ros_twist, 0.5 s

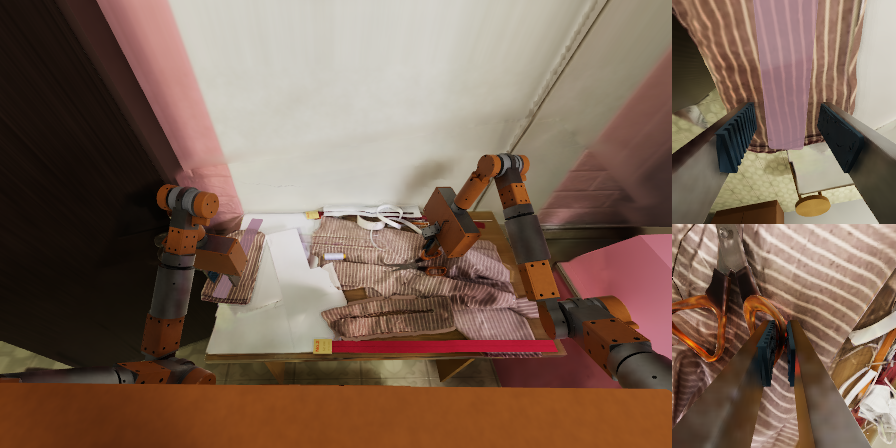R 523 -261 34, -3 17 -98, 98 20 1, 9. L 421 283 39, -1 -4 -100, -21 -98 4, 52. Base. Camera 60 -1 699, 64 0 -77, 1 -100 0

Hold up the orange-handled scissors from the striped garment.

right_twist: {linear: {x: -0.003, y: 0.000, z: 0.012}, angular: {x: -0.01, y: 0.01, z: 0.00}}
right_gripper: {position: 0.000}
left_twist: {linear: {x: -0.004, y: 0.003, z: 0.015}, angular: {x: 0.00, y: 0.01, z: 0.00}}
left_gripper: {position: 0.060}
cmd_vel: {linear: {x: 0.000, y: 0.000}, angular: {z: 0.000}}
